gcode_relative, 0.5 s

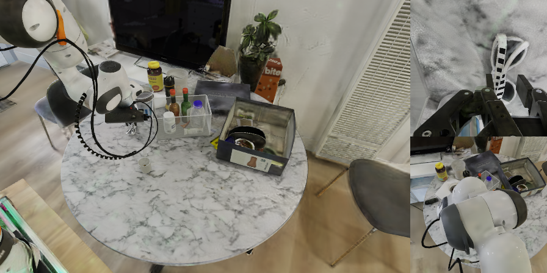R 580 254 37, 19 19 -96, -67 74 2, 34. Camera 131 -473 735, 59 41 -70, 59 -81 3

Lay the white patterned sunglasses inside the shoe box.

G91 G1 X0.4 Y0.0 Z-0.9 A0.0 B0.0 C-0.2 S33.6
